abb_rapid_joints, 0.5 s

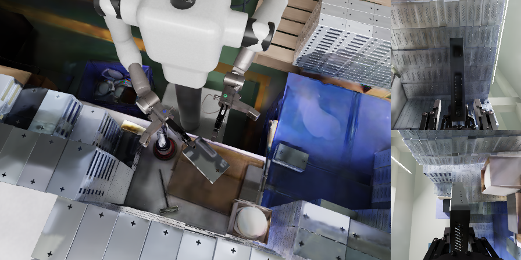R joints -18 19 -34 -109 89 20 7, 304 103 405, 50 86 1, 1 1 -100, 28. L joints 68 9 11 -125 -87 -11 -33, 245 179 402, 100 -9 0, 0 0 100, 54. Camera 537 180 1288, -32 -8 -94, -26 97 0
T_ROB_R: MoveAbsJ [-17.8,18.6,-33.7,-108.6,88.8,19.8,7.4], vmax, fine, tool0;
T_ROB_R: g_MoveTo 28.0;
T_ROB_L: MoveAbsJ [68.4,9.5,11.2,-124.8,-87.1,-10.6,-33.4], vmax, fine, tool0;
T_ROB_L: g_MoveTo 54.1;

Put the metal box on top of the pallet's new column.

T_ROB_R: MoveAbsJ [-18.0,18.5,-33.6,-108.5,88.7,19.8,7.4], vmax, fine, tool0;
T_ROB_R: g_MoveTo 0.0;
T_ROB_L: MoveAbsJ [65.6,9.1,11.9,-125.0,-86.6,-10.6,-30.2], vmax, fine, tool0;
T_ROB_L: g_MoveTo 46.2;
